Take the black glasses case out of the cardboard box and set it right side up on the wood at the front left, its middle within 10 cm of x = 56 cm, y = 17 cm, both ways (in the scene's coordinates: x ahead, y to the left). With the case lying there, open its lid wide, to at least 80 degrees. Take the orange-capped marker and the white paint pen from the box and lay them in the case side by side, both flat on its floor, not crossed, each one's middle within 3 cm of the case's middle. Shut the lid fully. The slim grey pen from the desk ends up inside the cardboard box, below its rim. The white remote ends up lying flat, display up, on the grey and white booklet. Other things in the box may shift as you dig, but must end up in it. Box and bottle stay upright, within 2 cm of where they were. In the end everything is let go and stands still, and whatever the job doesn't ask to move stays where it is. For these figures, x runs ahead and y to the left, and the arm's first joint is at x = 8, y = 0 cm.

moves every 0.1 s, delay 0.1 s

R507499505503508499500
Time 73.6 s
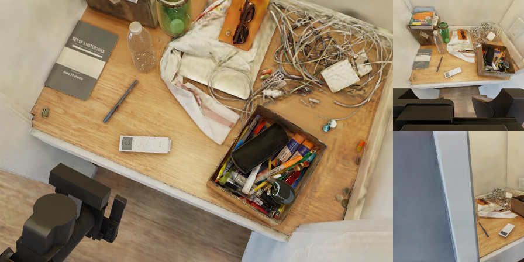C575 R460691263534568565590498456073

R515498510506516497500
R519501514508522497500
R520506516509526497500
R515524518506528499500
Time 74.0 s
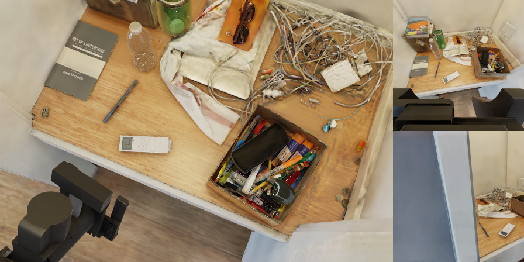C575 R463688266543562565584499445073

R510542520502529501500
R507555521499529502500
R506558520499530502500
R507542511499524500500
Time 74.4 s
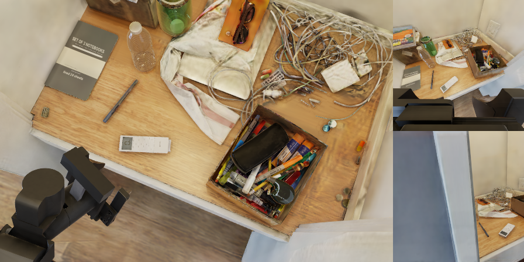C575 R464698275559560554567502426073

R507538510500524499495
R507540510500525499495
R505536508499520499500
R504541509498521500500
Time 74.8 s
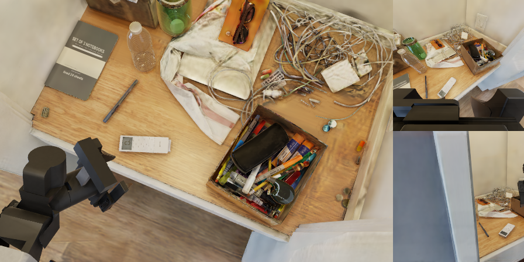C575 R465708279568561541551501414068

R504538510499524499500
R503542515499526498500
R501547514497526498500
R501548512494523498500
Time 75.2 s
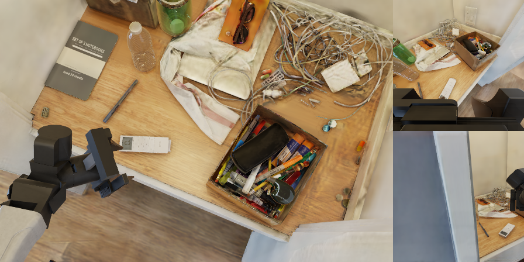C575 R466718287575560528533503406068

R501544513494521498500
R501533507494516498500
R501530505495514498500
R501527502494512497500
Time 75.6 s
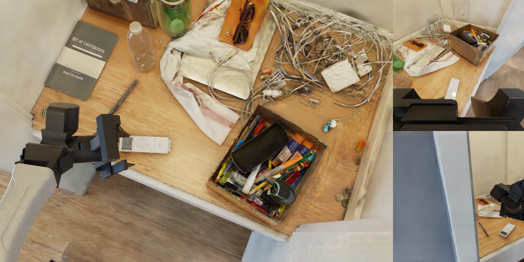C575 R466728294579560516517504401068

R502528504494511497500
R500529501493510498500
R499525494492507498500
R499523492492507498500
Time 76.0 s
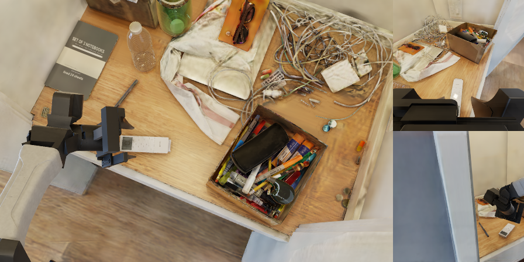C575 R467732300580559509508506400068

R499522491492507498500
R499522493492507498500
R499524492491507499500
R499524490491507499500
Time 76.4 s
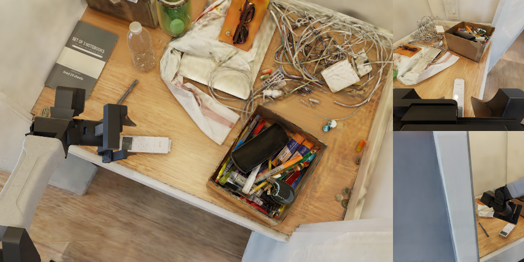C575 R467734302581558505502506400068

R499524490491506498500
R498523488491506498500
R498520488491504498500
R498518487491502499500
